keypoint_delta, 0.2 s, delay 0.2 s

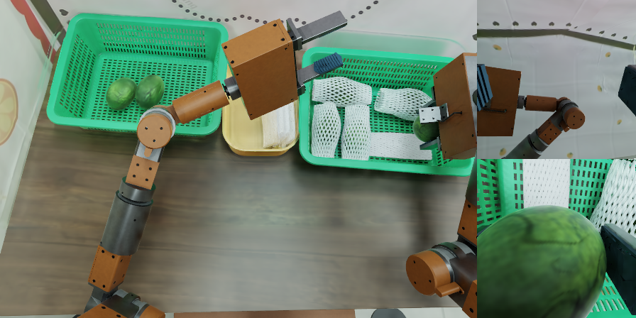R 384 707 322, -7 99 12, -1 -12 99, 63. L 154 502 367, 91 -18 37, -21 -98 2, 88. Camera 823, 2 94 34, 100 -2 0

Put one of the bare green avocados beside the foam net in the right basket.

R490524506510496493509505485 L500500500
